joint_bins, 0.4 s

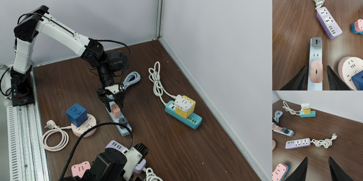R joints 25 63 48 -27 0 0, 305 -258 188, 68 31 -66, 42 -91 0, 51. L joints -31 114 81 -33 30 44, 349 91 76, 5 -61 -79, -99 -14 5, 51. Camera 185 -572 896, 24 64 -73, 94 -35 0

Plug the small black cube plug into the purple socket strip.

128 128 128 128 128 128 140 123 155 196 75 135 119 142
